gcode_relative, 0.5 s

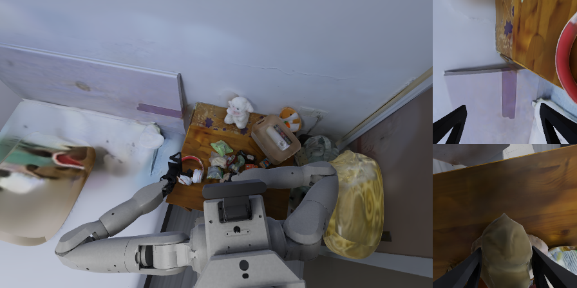R 240 -25 149, -10 5 -99, 48 88 -1, 52. L 462 243 182, 85 -30 -43, -41 13 -90, 79. Camera 38 54 1375, 38 -2 -92, -10 -100 -2

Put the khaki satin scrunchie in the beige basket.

T1 G91 G1 X85.1 Y-111.4 Z14.9 A-1.3 B-2.2 C-14.7 S46.6
T2 G91 G1 X0.0 Y0.0 Z0.0 A0.0 B0.0 C0.0 S80.4
